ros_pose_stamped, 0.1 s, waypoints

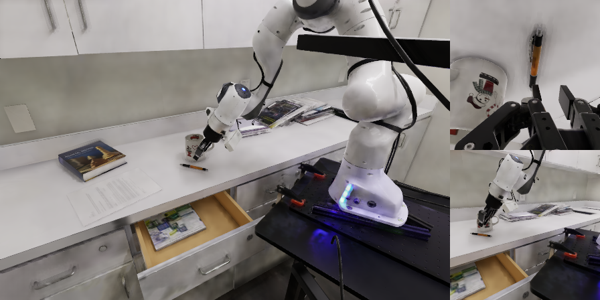R 574 147 77, 50 19 -85, -34 94 0, 28. Camera -49 747 555, 55 -69 -47, -78 -62 0
pose: {position: {x: 0.5738, y: 0.1467, z: 0.0772}, orientation: {x: -0.166, y: 0.946, z: 0.050, w: 0.273}}
gripper: {position: 0.0278}

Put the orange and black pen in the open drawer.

pose: {position: {x: 0.5838, y: 0.1471, z: 0.0776}, orientation: {x: -0.153, y: 0.944, z: 0.044, w: 0.289}}
gripper: {position: 0.0279}
